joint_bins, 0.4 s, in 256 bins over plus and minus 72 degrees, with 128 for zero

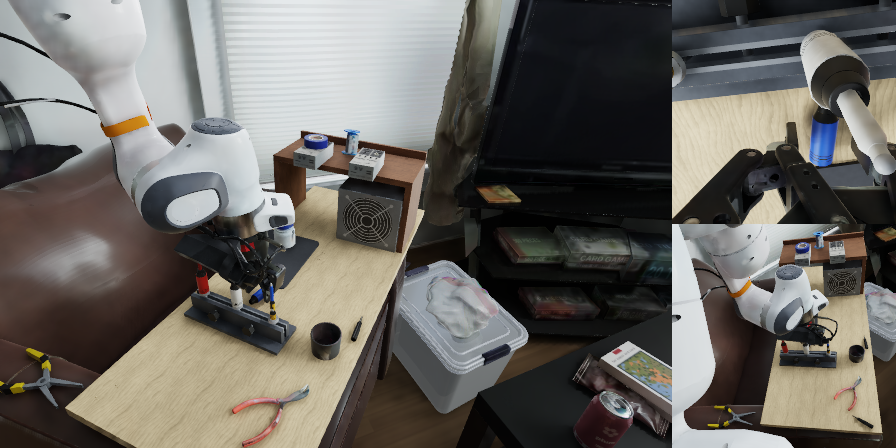R joints 3 35 -5 -133 31 176 -21, 524 -70 243, 15 -3 -99, 19 98 0, 45. Camera 45 -392 744, 81 29 -52, 36 -93 4

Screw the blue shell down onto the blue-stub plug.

128 128 128 128 128 128 128 130
